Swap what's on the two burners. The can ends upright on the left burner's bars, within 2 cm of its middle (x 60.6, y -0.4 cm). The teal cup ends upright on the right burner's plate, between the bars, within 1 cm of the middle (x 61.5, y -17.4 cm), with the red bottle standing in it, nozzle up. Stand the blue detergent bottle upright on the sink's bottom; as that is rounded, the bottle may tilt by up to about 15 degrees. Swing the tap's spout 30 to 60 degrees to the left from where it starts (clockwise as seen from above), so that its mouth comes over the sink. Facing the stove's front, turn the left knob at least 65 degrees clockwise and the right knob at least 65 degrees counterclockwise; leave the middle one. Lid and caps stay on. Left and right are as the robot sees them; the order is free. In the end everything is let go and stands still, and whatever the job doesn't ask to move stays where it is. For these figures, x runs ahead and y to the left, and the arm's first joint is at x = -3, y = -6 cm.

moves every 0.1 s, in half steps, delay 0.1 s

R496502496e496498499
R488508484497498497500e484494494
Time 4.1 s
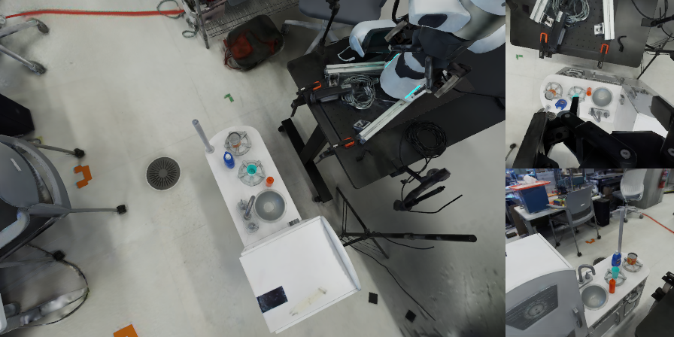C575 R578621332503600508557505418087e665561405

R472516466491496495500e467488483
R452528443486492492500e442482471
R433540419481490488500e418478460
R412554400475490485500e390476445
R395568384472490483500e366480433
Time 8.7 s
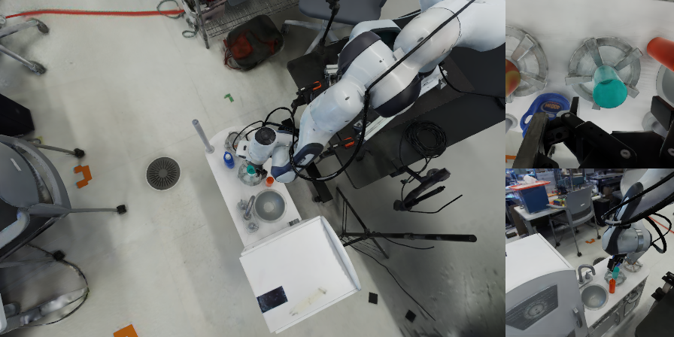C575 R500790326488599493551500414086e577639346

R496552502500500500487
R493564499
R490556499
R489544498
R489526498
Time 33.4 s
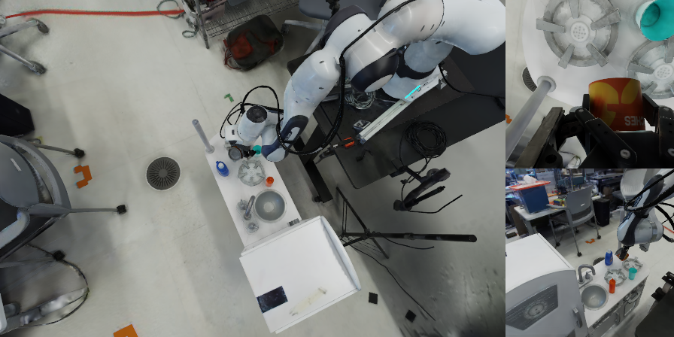C575 R482785344476597493573513433063e567637364

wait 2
Re501498499
R504502504500498497490e501498499
R509504505501496496490e501498499
R512506508501490493490e501498499
R514506508500486492490e501498499
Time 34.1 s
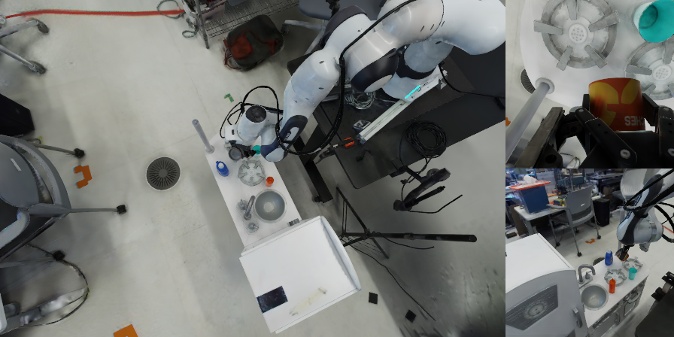C575 R483786344478597492574511433063e567638364

R519508509498482490490e501498499
R521508506498478490490e501496499
R524508503495476490490e500496500
R528508499493472490490e500496500
R529506495488470492490e500494500
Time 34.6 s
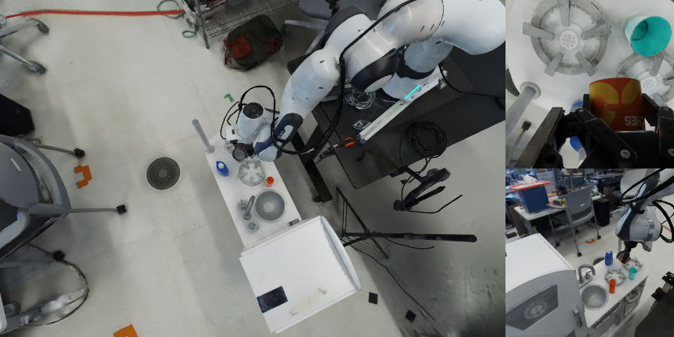C575 R488788344486598487581504441063e567638364

R529504486486468492490e500494500
R527500479483468495490e500494500
R526496472480468498490e500492500
R523492467477468501490e500492500
R520488464475468504490e500490500
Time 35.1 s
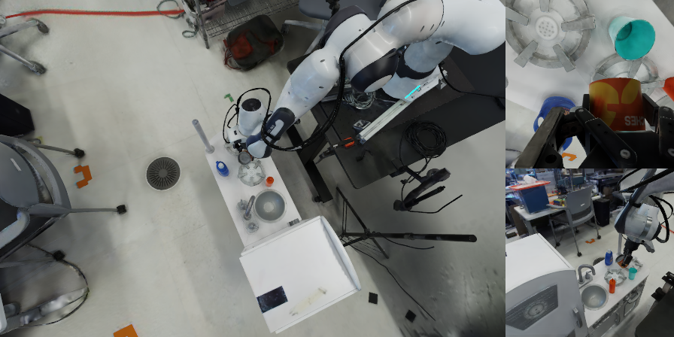C575 R493790339494596473590494457063e567638364

R515484460475468507490e500490500
R510480460474470511490e500490500
R507478460477472514490e500490500
R503476462477476517490e500488500
R501476466479478516490e500488500
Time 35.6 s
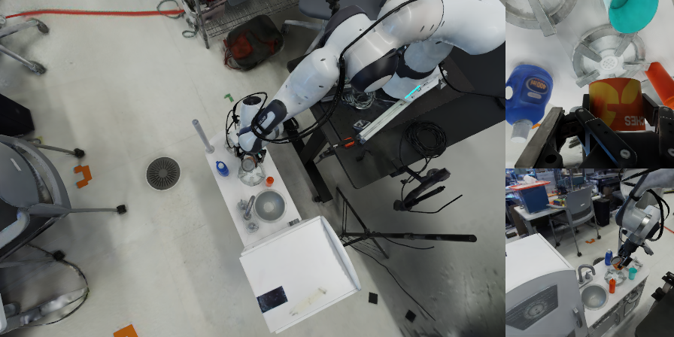C575 R496788329496589455597492475063e567638364

R499476472482482516490e500488500
R498478479485484513490e500488500
R498480487489488512490e500488500
R500484497495492509490e500488500
R502488507499494504490e500488500
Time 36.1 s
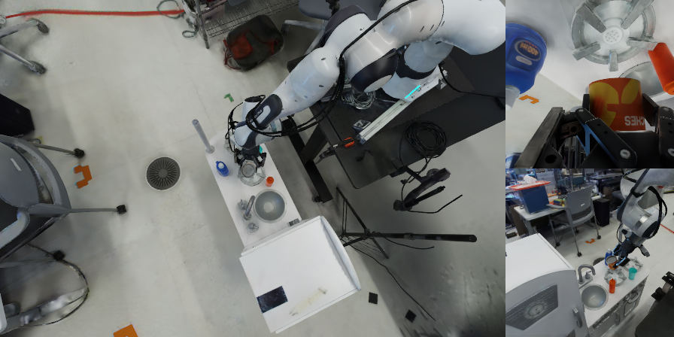C575 R495785321493582443599498485063e567638364

R503492511
R505494513
R505494515
R505496515
R506496514
